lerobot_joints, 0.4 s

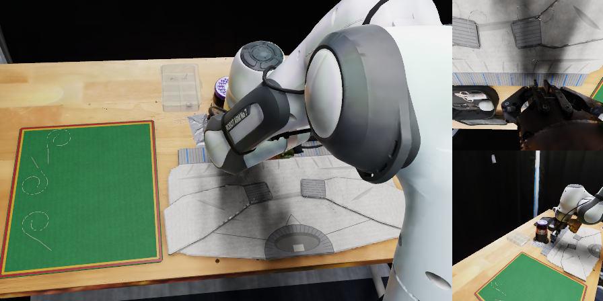R joints -2 29 9 -126 -20 166 20, 586 93 27, 18 1 -98, -6 100 0, 19. Camera -8 214 856, 57 -10 -81, -6 -100 8
{"j1.pos": -2.3, "j2.pos": 29.1, "j3.pos": 9.5, "j4.pos": -125.8, "j5.pos": -19.9, "j6.pos": 166.3, "j7.pos": 19.8, "grip.pos": 23}

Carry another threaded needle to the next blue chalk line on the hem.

{"j1.pos": -5.4, "j2.pos": 20.9, "j3.pos": 18.3, "j4.pos": -127.7, "j5.pos": -14.9, "j6.pos": 155.1, "j7.pos": 10.5, "grip.pos": 23}
